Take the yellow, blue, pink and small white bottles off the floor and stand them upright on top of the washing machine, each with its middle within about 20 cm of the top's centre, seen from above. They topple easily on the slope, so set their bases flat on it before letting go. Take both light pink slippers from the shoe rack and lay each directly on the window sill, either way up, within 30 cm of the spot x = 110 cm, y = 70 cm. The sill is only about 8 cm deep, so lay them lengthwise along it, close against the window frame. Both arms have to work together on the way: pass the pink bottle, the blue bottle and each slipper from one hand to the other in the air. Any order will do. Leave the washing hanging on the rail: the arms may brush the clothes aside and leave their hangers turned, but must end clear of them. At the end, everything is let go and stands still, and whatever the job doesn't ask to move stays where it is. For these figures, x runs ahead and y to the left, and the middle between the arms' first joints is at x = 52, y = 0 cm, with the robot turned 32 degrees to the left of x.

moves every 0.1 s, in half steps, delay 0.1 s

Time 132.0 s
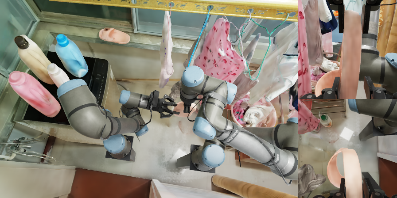C568 R555725331515599497483500401029 L549743332597517484484497401038

hold
hold
hold
hold
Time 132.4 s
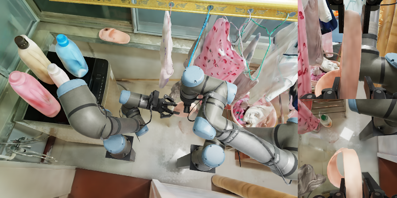C568 R555725331515599497483500401029 L549743332597517484484497401038

hold
hold
hold
hold
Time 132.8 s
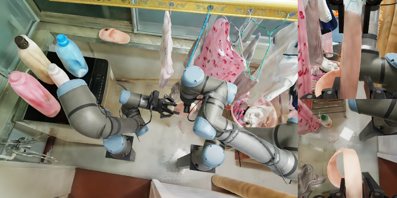C568 R555725331515599497483500401029 L549743332597517483484497401038

hold
hold
hold
hold
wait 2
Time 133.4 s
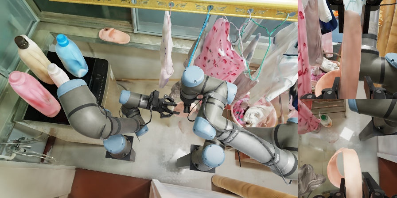C568 R555725331515599497483500401029 L549743332597517483484497401038

hold
R500500500500500500538 L500500500
R500500500500500500538
R500500500500500500538
R500500500500500500528
